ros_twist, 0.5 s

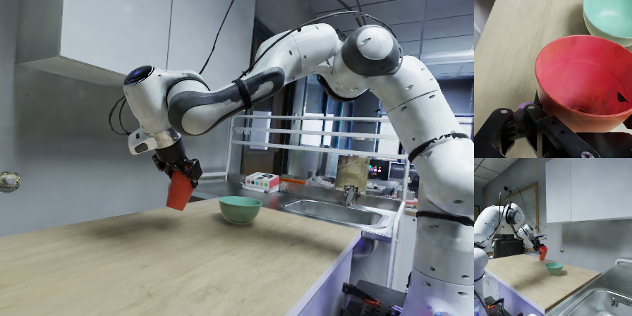R 636 138 142, 15 -65 -74, -99 -14 -7, 72. Camera 79 737 269, 54 -84 -5, -84 -54 9

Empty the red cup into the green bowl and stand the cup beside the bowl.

twist: {linear: {x: -0.042, y: -0.103, z: -0.001}, angular: {x: 0.57, y: 0.05, z: -0.22}}
gripper: {position: 0.032}
